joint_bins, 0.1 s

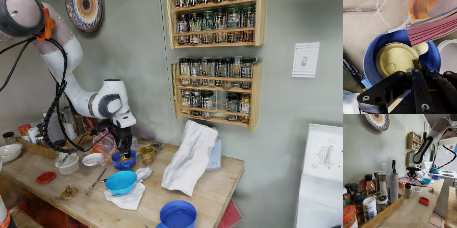R joints 7 19 -1 -133 1 154 73, 528 59 36, 3 0 -100, 93 38 3, 6. Camera -64 -601 547, 77 53 -36, 54 -84 -8

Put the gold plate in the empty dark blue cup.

129 128 126 129 126 128 130 6
